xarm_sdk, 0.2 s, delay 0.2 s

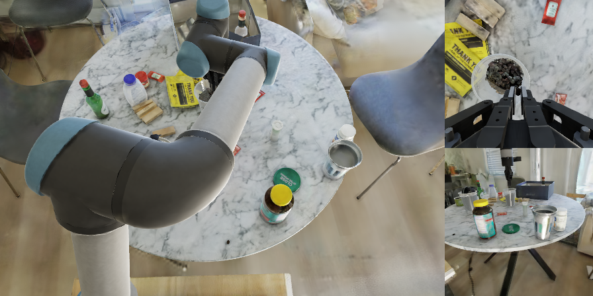R 678 -98 168, 0 0 -100, -52 -85 0, 7. Camera 60 -114 943, 46 0 -89, -1 -100 0
arm.set_servo_cartesian([678.4, -97.7, 168.5, -180.0, 0.1, -31.3])
arm.set_gripper_position(74)

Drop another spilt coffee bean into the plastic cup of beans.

arm.set_servo_cartesian([697.8, -95.5, 149.8, -180.0, 0.1, -30.0])
arm.set_gripper_position(0)
